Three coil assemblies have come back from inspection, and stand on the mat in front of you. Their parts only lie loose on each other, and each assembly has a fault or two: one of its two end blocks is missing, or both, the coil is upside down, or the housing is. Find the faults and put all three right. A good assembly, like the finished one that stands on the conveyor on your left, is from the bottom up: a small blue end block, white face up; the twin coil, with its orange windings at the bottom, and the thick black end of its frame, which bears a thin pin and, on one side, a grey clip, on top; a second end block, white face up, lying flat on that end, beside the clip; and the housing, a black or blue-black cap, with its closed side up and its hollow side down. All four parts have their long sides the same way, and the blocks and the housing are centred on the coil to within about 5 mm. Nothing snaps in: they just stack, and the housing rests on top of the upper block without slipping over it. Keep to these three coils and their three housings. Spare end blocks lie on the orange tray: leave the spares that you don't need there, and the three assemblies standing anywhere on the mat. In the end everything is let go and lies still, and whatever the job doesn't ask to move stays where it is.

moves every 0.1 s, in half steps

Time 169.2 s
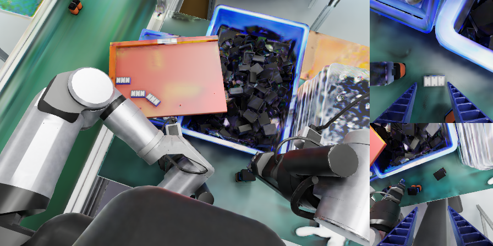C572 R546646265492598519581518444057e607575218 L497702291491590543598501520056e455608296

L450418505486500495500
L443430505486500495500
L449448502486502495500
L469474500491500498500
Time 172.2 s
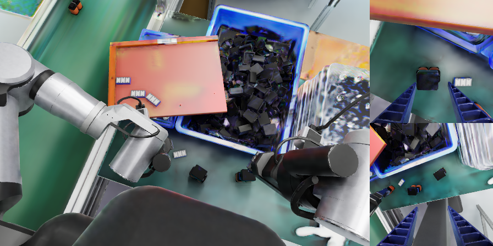C572 R546646265492598519581518444057e607575218 L478693293495596526597499522060e426596300

L490494501499502502500
L484496500499504502500
L488506501
L494514500
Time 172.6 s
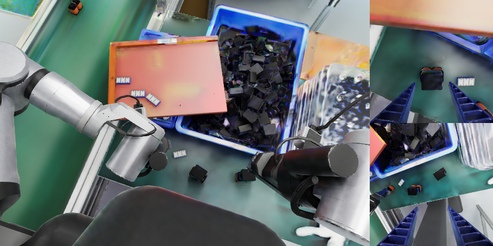C572 R546646265492598519581518444057e607575218 L476693293495597526598500521062e424596300

L498520501
L498520501
L498518501
L496514501
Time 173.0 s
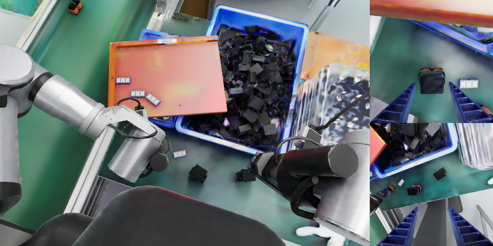C572 R546646265492598519581518444057e607575218 L476696292495597525598500520062e425598300

L498514501
L498510501500500500467
L498504501498500501467
L497502503501500502480
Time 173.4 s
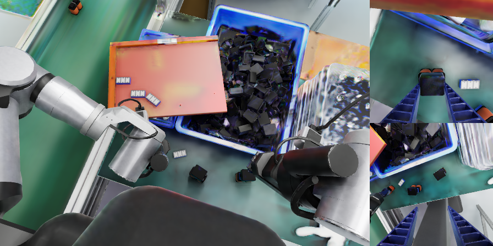C572 R546646265492598519581518444057e607575218 L476697292495597525598500520042e425599299

L497502503501498502489
L497502503501500502489
L497502503500500500489
L498488501
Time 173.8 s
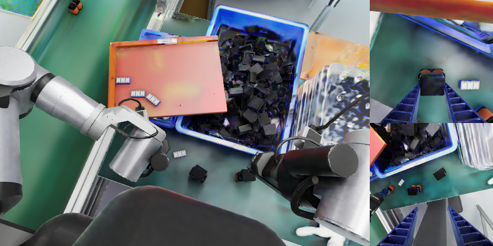C572 R546646265492598519581518444057e607575218 L475697293495597525598500520042e425598300

L498476501
L501468489
L503468481500504500490
L504482484
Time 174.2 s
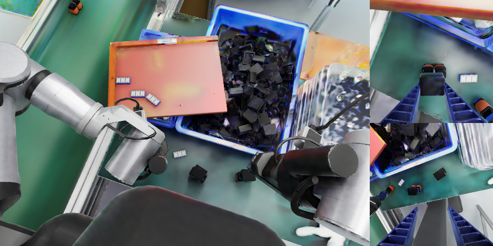C572 R546646265492598519581518444057e607575218 L475692290494597525598501519042e425596300

L505492496
hold
hold
L502506491
L503512481
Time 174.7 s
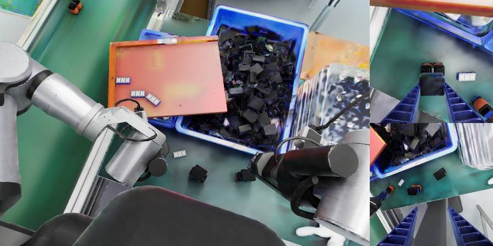C572 R546646265492598519581518444057e607575218 L476692289495597525598500519042e426596300

L501516473500504500490
L500518471
L499512480
L499514482500504500490
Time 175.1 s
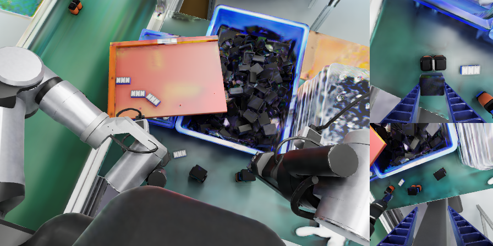C572 R546646265492598519581518444057e607575218 L476695285496597526598500518042e428600300

L501516481
L498520471498504501490
L501518475
L499520475501504502490
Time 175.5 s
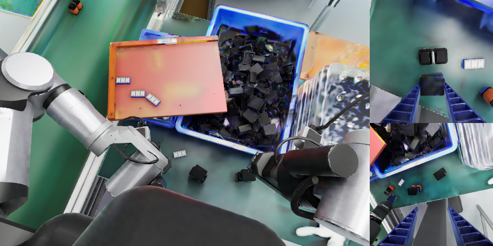C572 R546646265492598519581518444057e607575218 L477699280496597526599500515042e430603299

L499518475
L499524482500504500490
L499528488e495534491
L497530490e493536489
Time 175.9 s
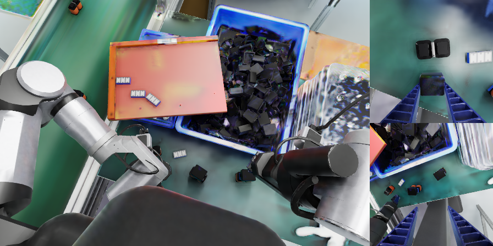C572 R546646265492598519581518444057e607575218 L477704277497596526599500513042e432609298

L500522494
L501514498
L500512500
L498510499498500501518
